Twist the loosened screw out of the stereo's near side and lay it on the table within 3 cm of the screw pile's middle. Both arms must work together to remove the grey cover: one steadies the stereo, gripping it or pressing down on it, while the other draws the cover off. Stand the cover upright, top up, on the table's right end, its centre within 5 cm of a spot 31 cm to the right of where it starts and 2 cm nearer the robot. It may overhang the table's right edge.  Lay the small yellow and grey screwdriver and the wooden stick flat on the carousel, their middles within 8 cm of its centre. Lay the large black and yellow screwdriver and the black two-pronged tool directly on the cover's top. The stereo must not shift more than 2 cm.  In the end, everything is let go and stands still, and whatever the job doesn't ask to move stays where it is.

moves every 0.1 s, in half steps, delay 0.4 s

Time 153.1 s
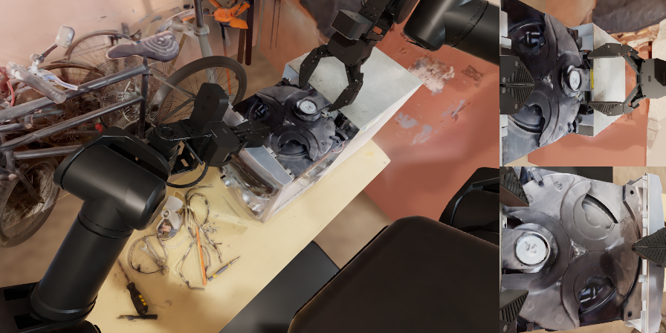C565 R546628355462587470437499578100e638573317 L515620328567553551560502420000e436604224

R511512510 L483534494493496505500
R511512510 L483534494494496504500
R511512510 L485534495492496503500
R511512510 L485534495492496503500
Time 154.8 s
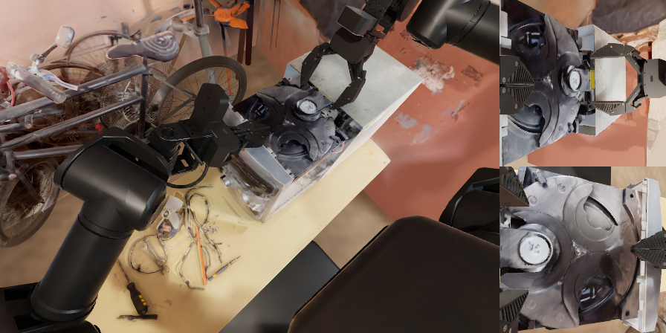C565 R547627355460586468436498577100e639573317 L515620328567553551560502420000e436604224

R502502501 L485534495492498503500
L483534494492498503500
L483534494491496504500
L483534494493496505500
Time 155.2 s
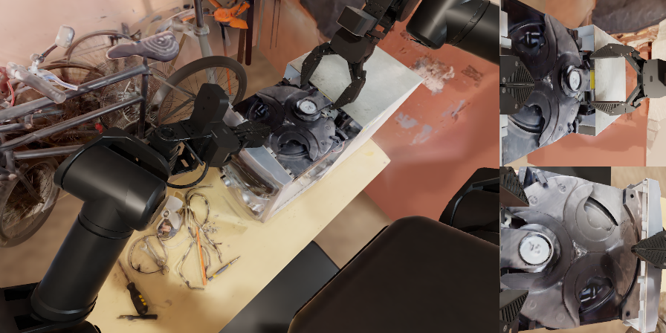C565 R547628356460586468436498577100e639573317 L515620328567553552560502420000e436604224

L485534495493496505500
L485534495491496504500
L483534494492496503500
L483534494492498503500
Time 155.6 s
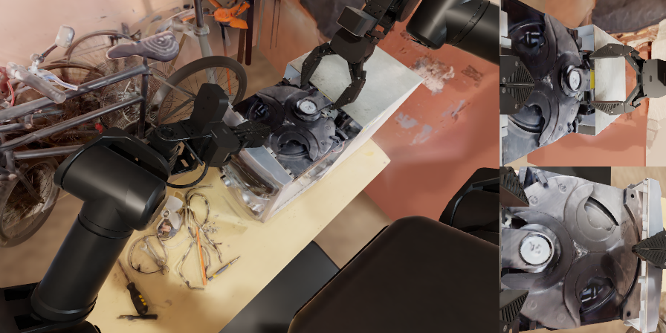C565 R547628356460586468436499577100e639573317 L515620328567553551560502420000e436604224

R497504501498506499500 L485534495492498503500
R495510502498512499500 L483534494491496504500
R499510502499510497500 L483534494493496505500
R504508504499506497500 L485534495493496505500
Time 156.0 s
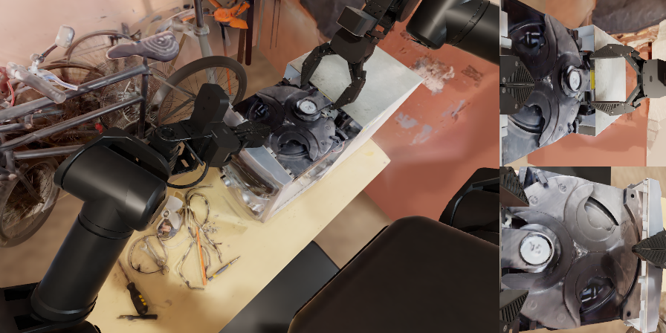C565 R547628356460586468436499577100e639573317 L515620328567553552560502420000e436604224

R509508509 L485534495491496504500
R512508513 L483534494492498503500
R515508514 L483534494492498503500
R517510515 L483534494491496504500
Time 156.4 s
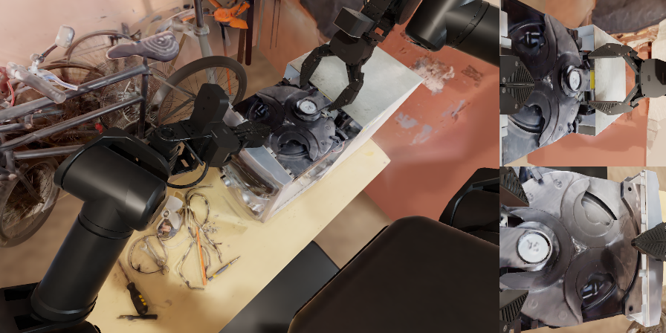C565 R546628355459586469440499580100e639574317 L515620328567553552560502420000e436604224

R520510519499506497500 L483534494491496504500
R520512522499506497500 L483534494491496504500
R522512522499506497500 L485534495493496505500
R523512521 L485534495494496504500
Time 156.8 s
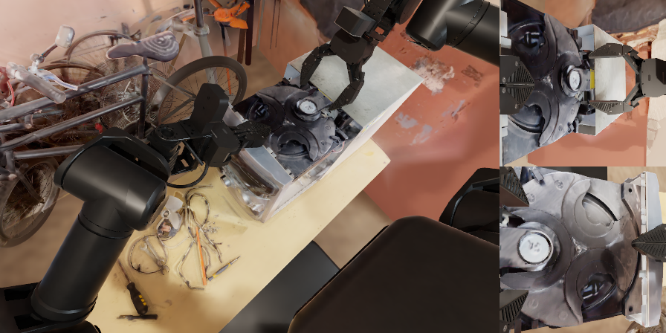C565 R547628356459586469439499579100e639574317 L515620328567553551560502420000e436604224

R525512522499506497500 L483534494492498503500
R528512523499506497500 L483534494492498503500
R527512523499506497500 L483534494491496504500
R527514523499506497500 L483534494491496504500
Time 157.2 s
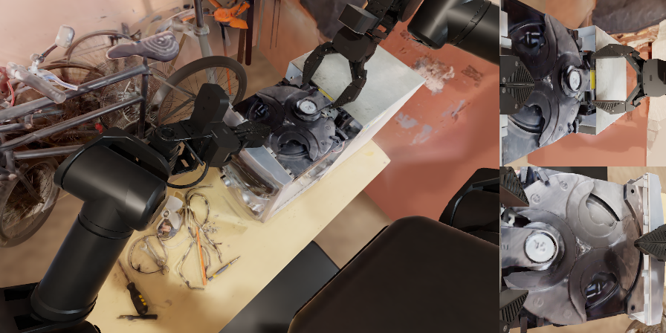C565 R548628357458585468439499579100e639574317 L515620328567553552560502420000e436604224

R525514522499506497500 L485534495493496505500
R525514522499506497500 L485534495493496505500
R520512517 L483534494491498504500
R516512513499506497500 L483534494492498503500
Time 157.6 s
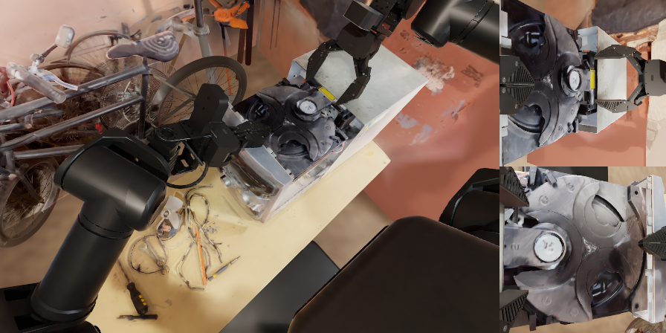C565 R551628359458585468439499579100e640574316 L515620328567553551560502420000e436604224

R514514512 L483534494492496503500
R514514512 L483534494491496504500
R512514511 L483534494491496504500
R512514511 L483534494493496505500
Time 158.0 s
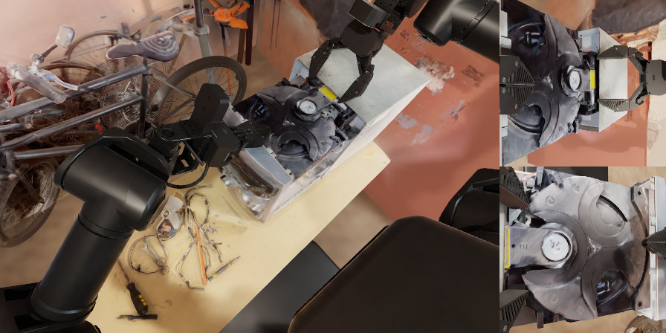C565 R553628361457585468439499579100e640575316 L515620328567553551560502420000e436604224

R512514511 L483534494493498505500
R512514511 L483534494492498503500
R512514511 L483534494492496503500
R512514511 L483534494491496504500
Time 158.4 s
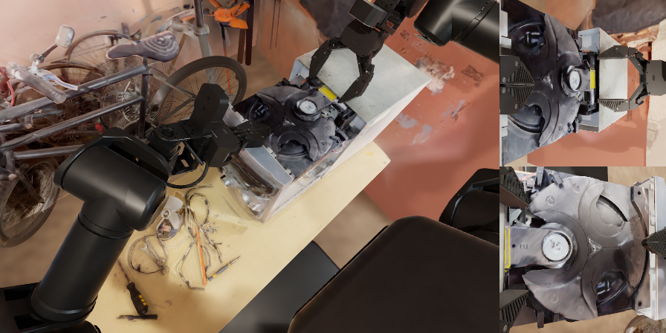C565 R553628361457584468439499579100e640575316 L515620328567553552560502420000e436604224

R512514511 L483534494491496504500
R512514511 L483534494491496504500
R520512514 L483534494491496504500
R525512517 L483534494491496504500
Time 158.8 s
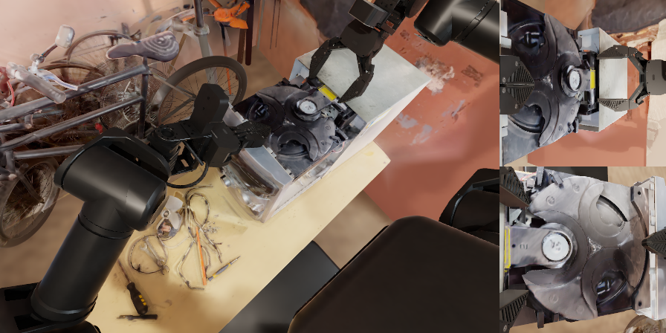C565 R553628361457584468439499579100e640575316 L515620328567553551560502420000e436604224

R527512518498504499500 L483534494492498503500
R525510517 L483534494494498504500
R523510516 L485534495493496505500
R524510514 L485534495491496504500
R523510516498506499500 L483534494491496504500
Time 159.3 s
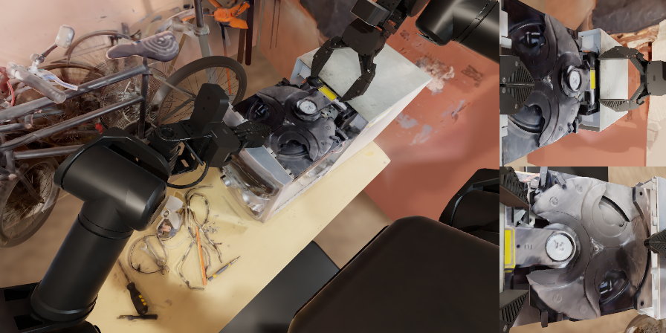C565 R554628362457584468439499580100e640575316 L515620328567553551560502420000e436604224

R523510516498506499500 L483534494492496503500
R521510515 L483534494492496503500
R520508513 L483534494491498504500
R521508515 L483534494491498504500
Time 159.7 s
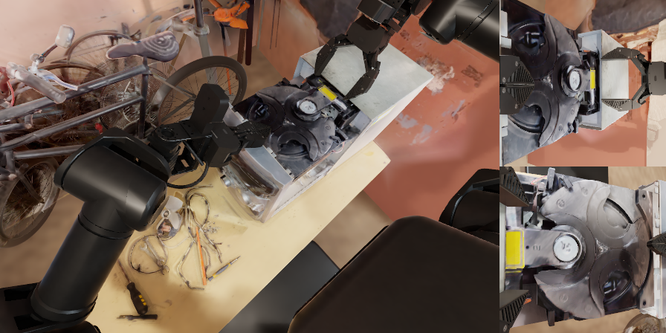C565 R557628364456584467439499580100e640575316 L515620328567553552560502420000e436604224

R521508515498504499500 L483534494491496504500
R517510511 L485534495494496504500
R513510509 L485534495494496504500
R512512508 L483534494491496504500
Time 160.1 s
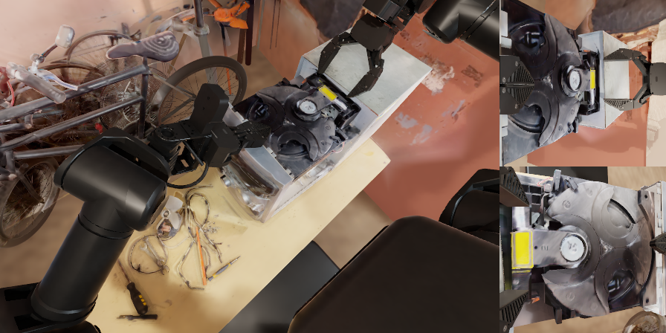C565 R559628365455583467440499580100e641576315 L515620328567553551560502420000e436604224

R512512508 L483534494491496504500
R512512508 L485534495491498504500
R512512508 L485534495492498503500
R512512508 L483534494494496504500
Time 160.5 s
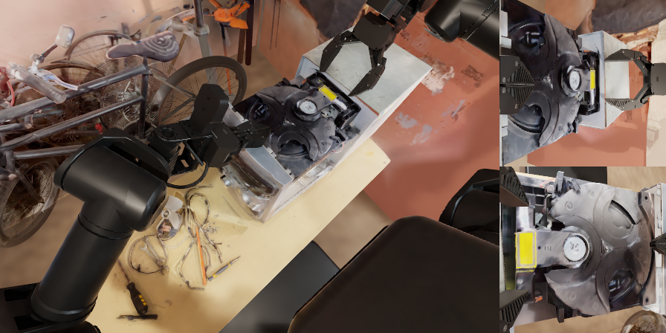C565 R560627366455583467440499580100e641576315 L515620328567553552560502420000e436604224

R512512508 L483534494493496505500
R512512508 L485534495491496504500
R512512508 L485534495491496504500
R512512508 L483534494492498503500
R512512508 L483534494492498503500
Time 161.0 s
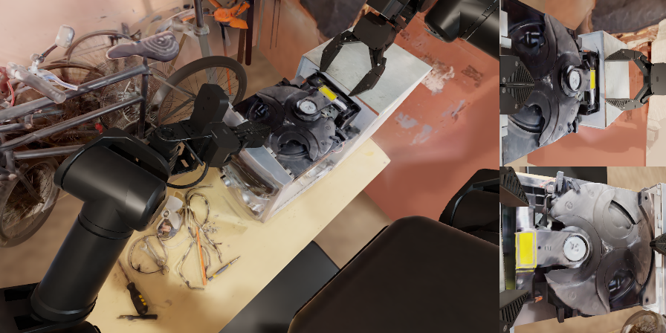C565 R560627366455583467440499580100e641576315 L515620328567553552560502420000e436604224

R512512508 L485534495491496504500
R512512508 L485534495491496504500
R512512508 L483534494493496505500
R512512508 L483534494493496505500
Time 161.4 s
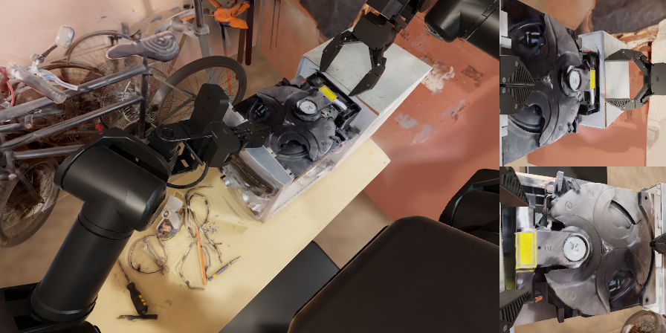C565 R560627366455583467440499580100e641576315 L515620328567553551560502420000e436604224

R512512508 L485534495492498503500
R512512508 L485534495492498503500
R512512508 L483534494492496503500
R512512508 L483534494493496505500
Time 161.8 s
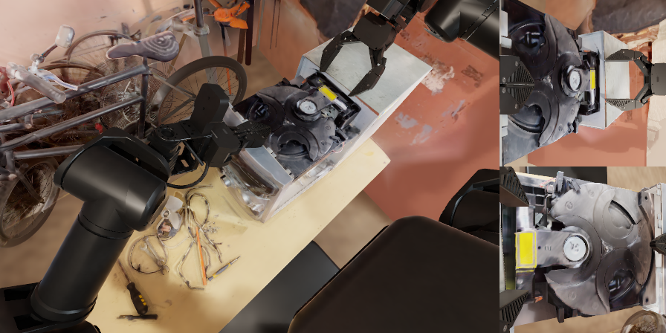C565 R560627366455583467440499580100e641576315 L515620328567553552560502420000e436604224

R512512508 L485534495493496505500
R512512508 L485534495491496504500
R512512508 L483534494491496504500
R512512508 L483534494492498503500
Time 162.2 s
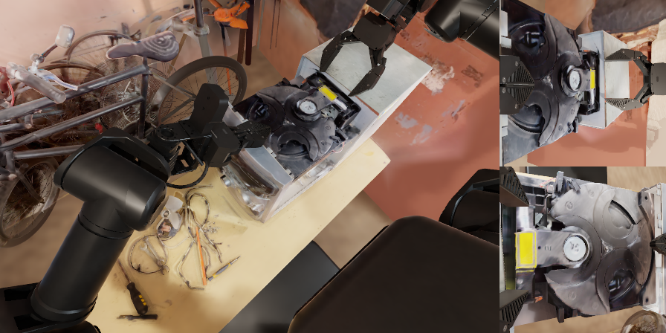C565 R560627366455583467440499580100e641576315 L515620328567553551560502420000e436604224

R506510505 L485534495492498503500
R500508500 L485534495491496504500
R492508503 L483534494491496504500
R486506506 L483534494493496505500
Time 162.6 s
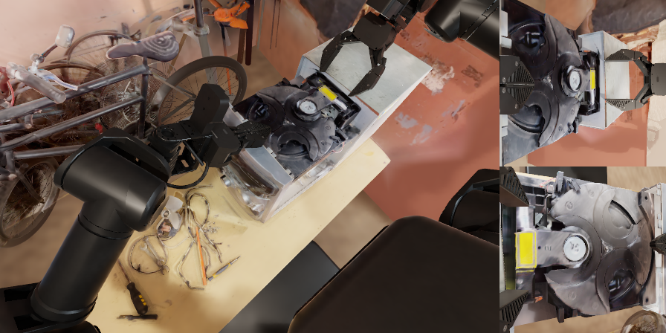C565 R560627366455583467440499580100e641576315 L515620328567553552560502420000e436604224

R474506520 L485534495493496505500
R466504532 L485534495492498503500
R465502538 L483534494492498503500
R465504538 L482534495492496503500
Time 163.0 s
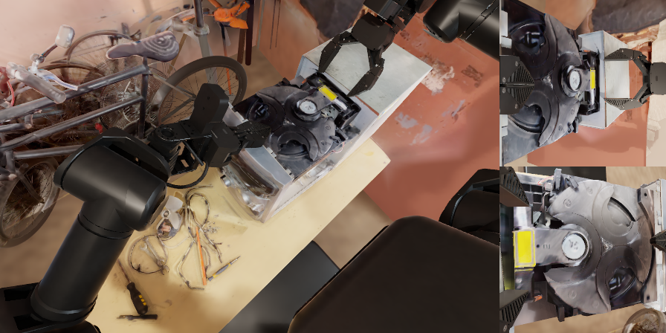C565 R559628366455583467441500581100e640575316 L515620328567553551560502420000e436604224

R477504531 L484534496491496504500
R490506524 L485534495493496505500
R500504518 L483534494493496505500
R509504513 L483534494492496503500
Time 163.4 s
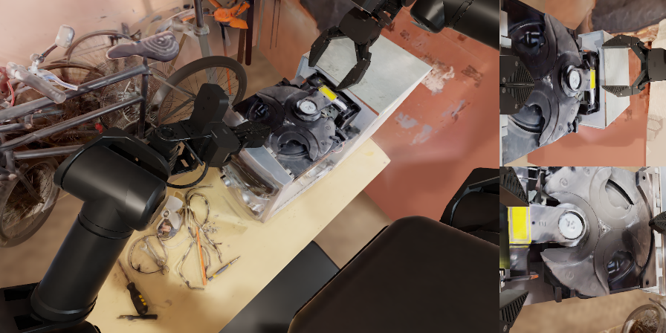C565 R552628372455583467442500581100e633569321 L515620328567553551560502420000e436604224

R516502513 L483534494492496503500
R519502516 L483534494492498503500
R520504517 L483534494491498504500
R522508518 L483534494491496504500
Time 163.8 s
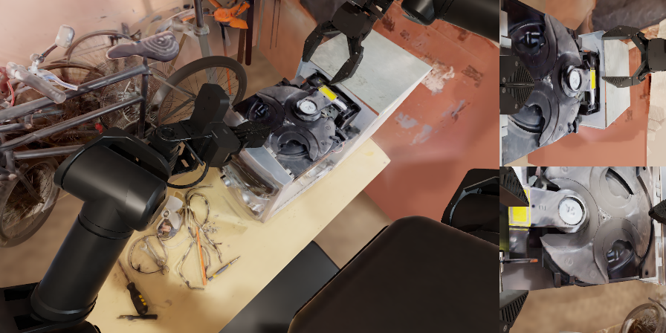C565 R549628376455583467440500580100e628566325 L515620328567553552560502420000e436604224

R521508515 L482534495491496504500
R516508508 L483534494494496504500
R518508509 L483534494494496504500
R514506507 L485534495491496504500
